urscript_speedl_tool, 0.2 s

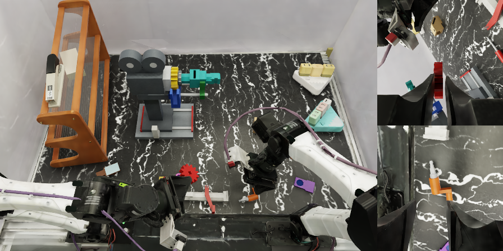R 170 832 294, -45 87 -21, -5 21 98, 40. L -30 708 253, 80 52 30, -50 85 -14, 12. Camera 921, -3 85 52, 100 4 0

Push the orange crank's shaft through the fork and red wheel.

speedl(in_tool([-0.027, 0.004, 0.006, 0.01, -0.01, -0.20]), a=5) # right
rq_move(140) # right
speedl(in_tool([0.000, 0.000, 0.000, 0.00, 0.00, 0.00]), a=5) # left
rq_move(254) # left
